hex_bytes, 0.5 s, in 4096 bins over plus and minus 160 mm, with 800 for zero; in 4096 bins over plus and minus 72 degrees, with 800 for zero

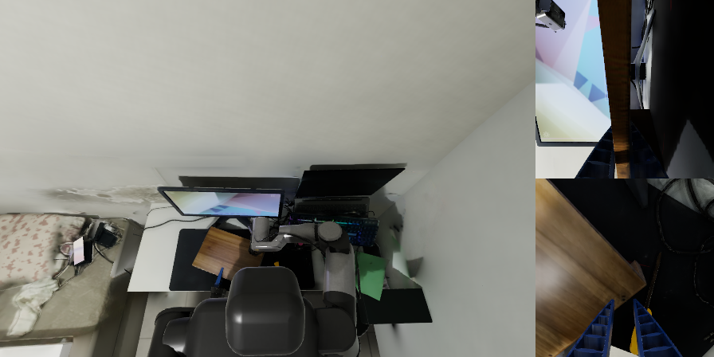R -26 1138 225, -1 100 0, 87 1 49, 20. L -222 1165 139, 14 0 99, 0 100 0, 11. Camera 1239, 0 87 49, 100 0 0

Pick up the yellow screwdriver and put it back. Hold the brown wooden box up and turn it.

80A80F8537FC801800CD8800807800800800800FFF
